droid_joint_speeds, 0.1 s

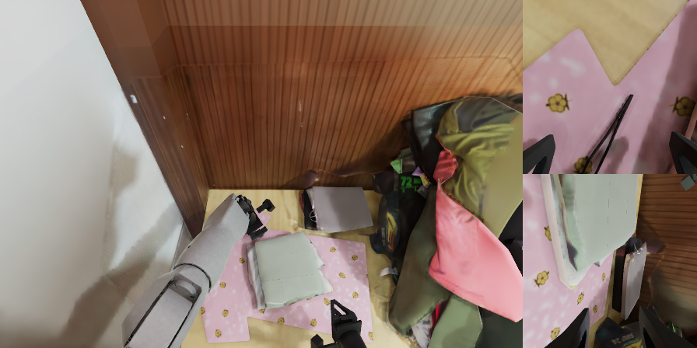R joints 17 -41 46 99 54 -31 -13, 350 -152 130, 88 20 -42, 41 10 91, 39. L joints 30 7 -31 -39 -27 29 45, 659 92 52, 18 -25 -95, -86 -52 -3, 89. Torso joints -65. Base. Camera 159 59 971, 64 1 -77, 1 -100 0

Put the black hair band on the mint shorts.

[0.00, 0.00, 0.00, 0.00, 0.00, 0.00, 0.00, 0.55, 0.12, -0.02, -0.08, 0.17, -0.12, -0.05, 0.10, 0.01, 0.000, 0.000, 0.000, 0.00]
